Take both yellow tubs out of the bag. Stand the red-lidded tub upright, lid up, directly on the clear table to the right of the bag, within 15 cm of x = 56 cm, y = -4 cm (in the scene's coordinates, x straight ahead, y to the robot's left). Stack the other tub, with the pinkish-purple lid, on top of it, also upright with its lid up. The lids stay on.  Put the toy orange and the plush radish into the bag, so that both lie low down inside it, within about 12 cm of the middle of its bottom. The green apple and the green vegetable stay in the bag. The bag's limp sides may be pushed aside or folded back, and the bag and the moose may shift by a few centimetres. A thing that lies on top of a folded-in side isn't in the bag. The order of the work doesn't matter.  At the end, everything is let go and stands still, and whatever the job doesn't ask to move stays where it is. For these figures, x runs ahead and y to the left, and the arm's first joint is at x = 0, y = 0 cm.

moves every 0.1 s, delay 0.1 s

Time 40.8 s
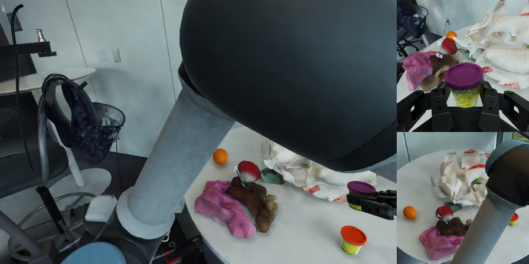C527 R584601347459540582591513540041

R500526490509502495490
R500526497503501499490
R500526498
R500523499
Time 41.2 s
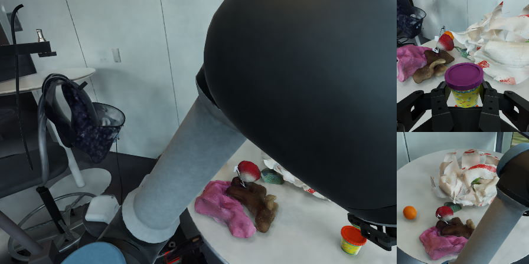C527 R584610345462535585592506539041

R500520500
R500512500
R499506500
hold
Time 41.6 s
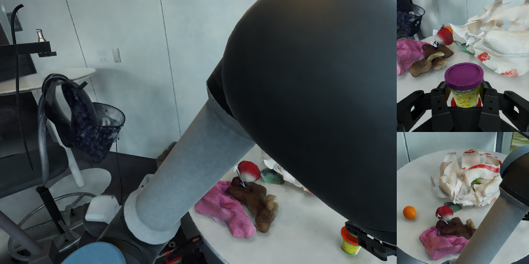C527 R584615344462535585592506539041

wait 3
R500501500
R501502500
R501503499
R501502499
R500502500
R500502500
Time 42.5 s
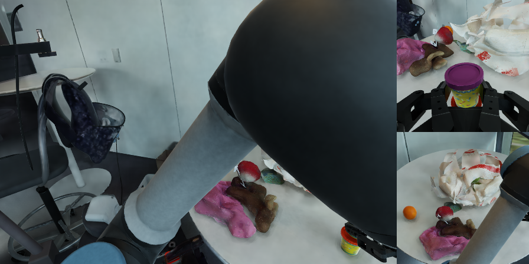C527 R584616344462535586592506539041

R500503500
R501503500
R501503500
R500503500
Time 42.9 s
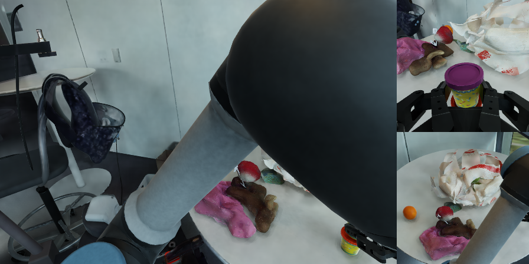C527 R584617344462535586592506538041

R500502500
R500503500
R501503500
R500500500
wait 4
R500499500500500500540
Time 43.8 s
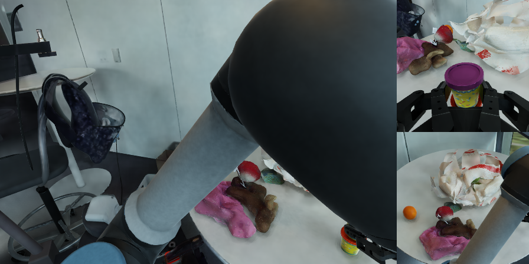C527 R584617344462535586592506538041

R500499500500500500540
R500499500500500500540
R500499500500500500537
R503495494500500500525
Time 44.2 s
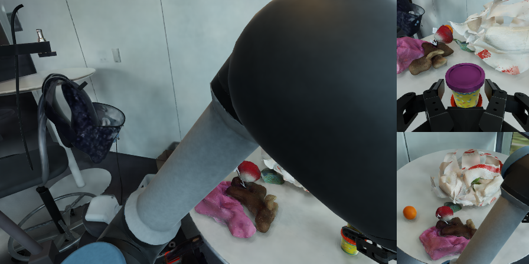C527 R584617344462535586592506538073

R506490487500500500512
R510481479
R511476476
R508464483
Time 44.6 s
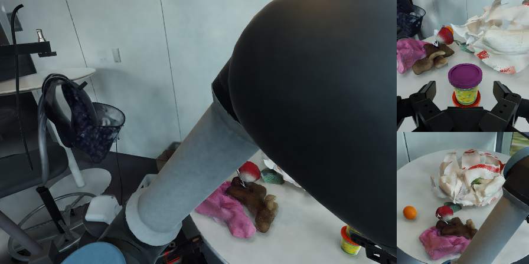C527 R586612338462535586592507539085

R504456491
R494458508495496499500
R487467519491493499500
R473477539484487499500
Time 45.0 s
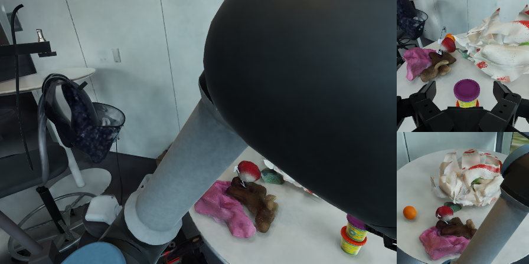C527 R585599339458539582590508542085

R465481551480484499500
R455481562474481497500
R452480563471481495500
R450479564468484490500
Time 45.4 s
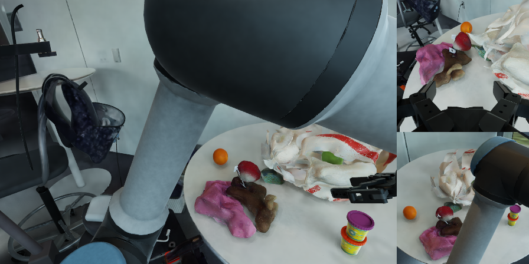C527 R571592359445561557580520556085

R450479563468486486500
R451486562469490480500
R452492561471492476500
R452499561476497471500
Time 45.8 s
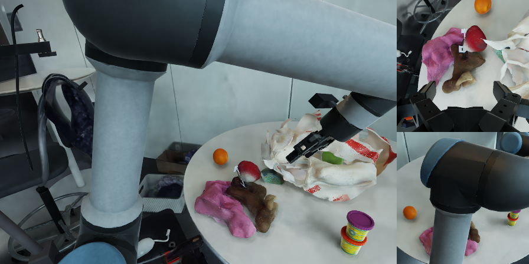C527 R554587381456588520577526558085

R452499561480499468500
R457501552488502470500
R463502544492503473500
R474514530497502483500
